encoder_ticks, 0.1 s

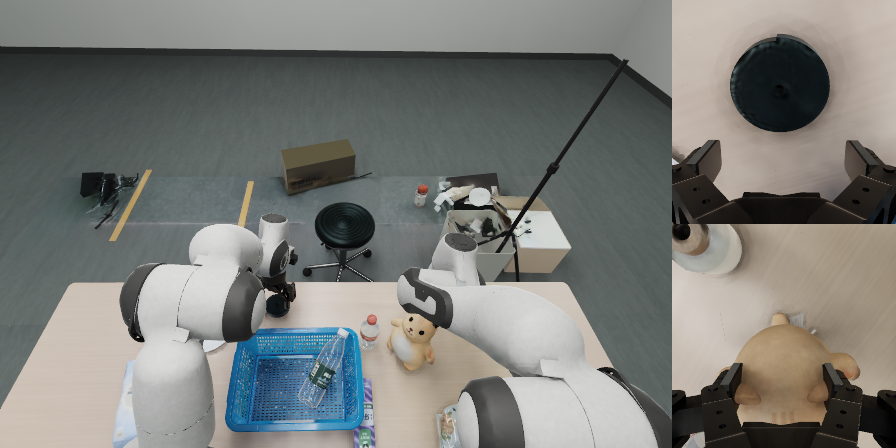R joints -1 -7 2 -145 1 138 7, 448 -245 189, -1 0 -100, -79 -61 0, 52. L joints -6 23 3 -121 2 131 -35, 516 228 75, -24 6 -97, -26 -97 0, 85. Camera -74 1 1110, 68 4 -73, 8 -100 2
2031,1968,2070,398,2058,3615,2130,52,1978,2315,2081,672,2074,3534,1650,85

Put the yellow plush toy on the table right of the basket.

2031,1968,2071,397,2057,3616,2131,85,1978,2316,2081,673,2074,3534,1649,85
